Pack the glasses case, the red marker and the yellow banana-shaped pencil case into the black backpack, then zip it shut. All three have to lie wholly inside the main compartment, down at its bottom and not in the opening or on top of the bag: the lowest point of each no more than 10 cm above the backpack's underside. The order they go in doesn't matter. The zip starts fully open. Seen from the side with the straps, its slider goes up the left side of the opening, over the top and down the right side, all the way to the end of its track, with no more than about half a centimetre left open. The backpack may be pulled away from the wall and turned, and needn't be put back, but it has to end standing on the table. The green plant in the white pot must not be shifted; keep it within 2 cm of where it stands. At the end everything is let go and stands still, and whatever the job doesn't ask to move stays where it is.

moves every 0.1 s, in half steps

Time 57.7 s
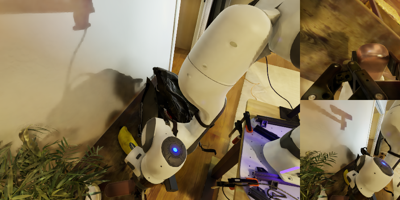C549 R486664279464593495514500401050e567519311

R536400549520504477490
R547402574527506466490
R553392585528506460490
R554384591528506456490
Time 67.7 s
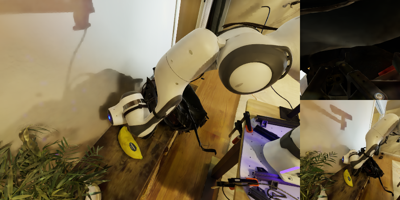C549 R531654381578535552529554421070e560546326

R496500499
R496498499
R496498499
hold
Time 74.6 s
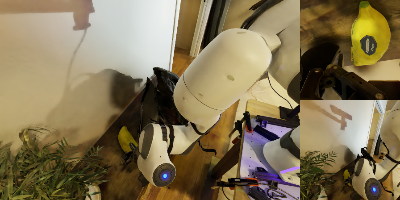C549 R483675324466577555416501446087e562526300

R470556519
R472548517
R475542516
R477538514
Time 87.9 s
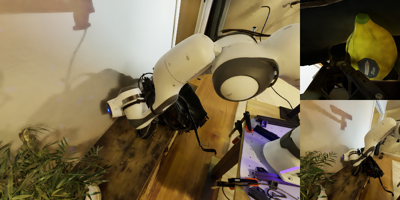C549 R526653396575533557533556424067e559552327

hold
hold
hold
R502498502502500498520
R502498502502500498520
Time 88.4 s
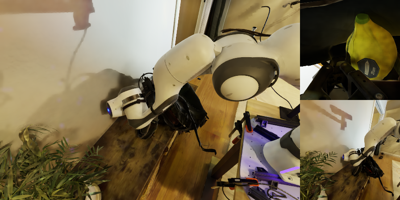C549 R526652396575533557533557424070e559551327

R502498502502500498520
R500498502500500498515
R498502500500498498506
R496506499
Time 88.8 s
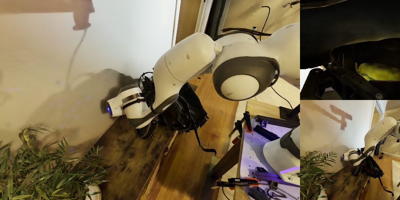C549 R527651396576532557532557425087e559551327

R498508498
R496508497
R496508499
R496506501
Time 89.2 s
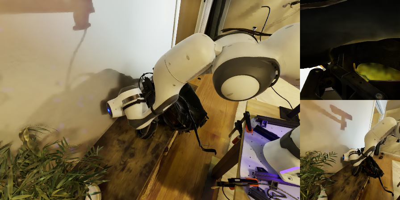C549 R527652395575532557533557425087e559551326

R495506503
R497506504
R497506504
R497506504
R478478486
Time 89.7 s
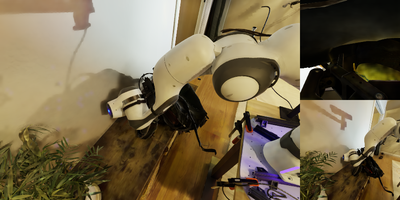C549 R527652395575532558533557425087e559551326

R459452466
R445430447
R439412432
R445408415495502505500
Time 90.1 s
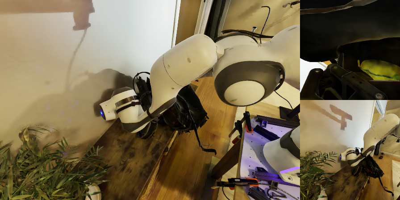C549 R519644390574531560535559427087e558550322

R451412403490504510500
R466422400487506514500
R479430403485506517500
R491438407485504517500
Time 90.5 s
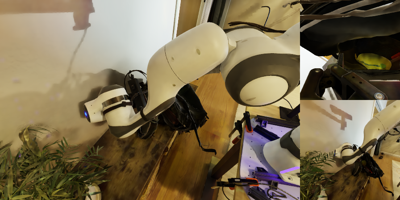C549 R510634377571538559532557425087e558542316

R499444408487504518500
R501446405488504520500
R501450405488502522500
R506456401487502524500
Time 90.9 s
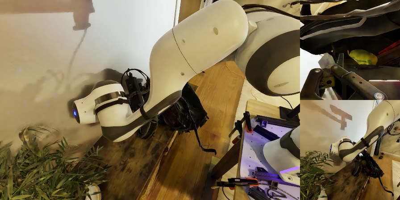C549 R507627364568546557528556422087e561532314

R510462400487502528500
R514466401487502528500
R526476413500504535500
R535486423513508539500
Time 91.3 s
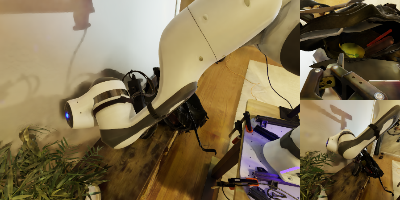C549 R507623351561556556521557420087e565522311

R549500432525510543500
R559510436528512546500
R566518439532512547500
R569520446534512547500
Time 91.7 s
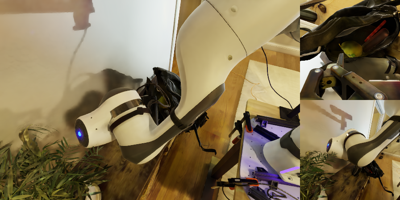C549 R513626342553559561503570429087e570513307

R570520452534512547500
R567520455536510549500
R566520459536510549500
R564520461536510549500
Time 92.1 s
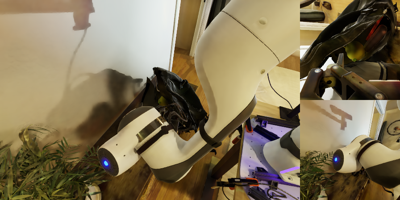C549 R521632335544557569483581444087e574508303

R561522467534510549500
R558526470534510549500
R559536478534510549500
R560544483534510549500
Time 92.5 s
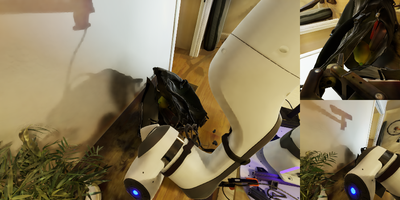C549 R530637331536552577463584461087e575507298

R559556490534512549500
R556566496534512549500
R553578502534512547500
R552584505534512547500
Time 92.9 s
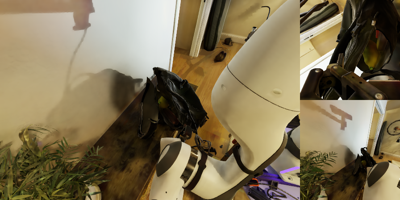C549 R539646331530544585442579479087e572510294

R534564502522508535500
R528560501520506532500
R524552500519506530500
R522550500519506530500
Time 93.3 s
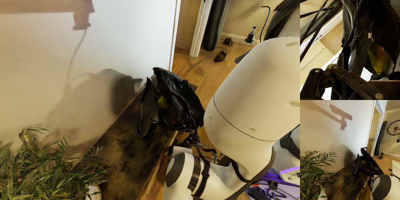C549 R545655332527538589431571491087e568518290

R514538499512504523500
R509536498511504520500
R505532497509504518500
R503530496509504518500
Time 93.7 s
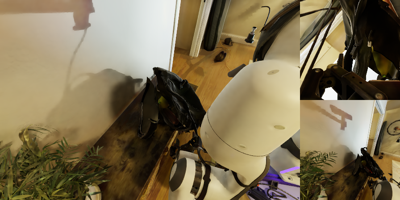C549 R548659333526534591425566497087e565522287

R503528496509504516500
R503526494507502516500
R503524494508502514500
R503522494508502514500
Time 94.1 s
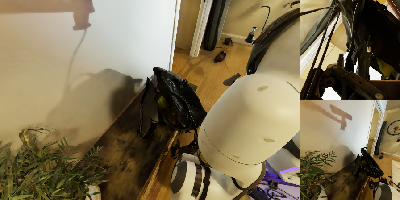C549 R550662333525532591421561500087e563526286

R503522496508502512500
R501516496506502509500
R497512495503500507500
R495506495
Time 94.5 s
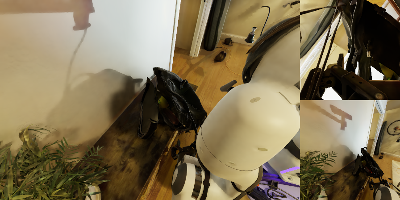C549 R551665333525530592419559502087e563528285

R493502495
R493500493
R493500493
R495502493
